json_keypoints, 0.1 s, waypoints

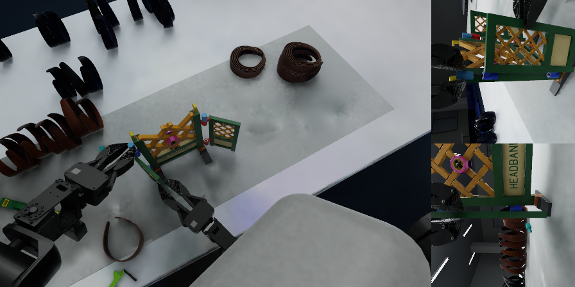R 382 79 157, 92 40 0, -40 92 0, 10. L 472 112 265, 53 -68 -51, 80 60 2, 13. Camera 165 21 872, 34 -17 -93, -44 -90 0
{"right": {"points": [271.8, 31.0, 157.7, 387.9, 64.8, 157.2, 376.0, 92.3, 157.3]}, "left": {"points": [409.0, 193.7, 325.3, 485.4, 121.7, 264.9, 458.7, 101.6, 264.2]}}

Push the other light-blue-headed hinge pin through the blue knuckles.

{"right": {"points": [271.9, 31.5, 157.8, 386.1, 69.5, 157.2, 378.2, 87.9, 157.3]}, "left": {"points": [409.3, 193.7, 316.0, 480.0, 117.8, 254.9, 464.1, 105.7, 254.8]}}
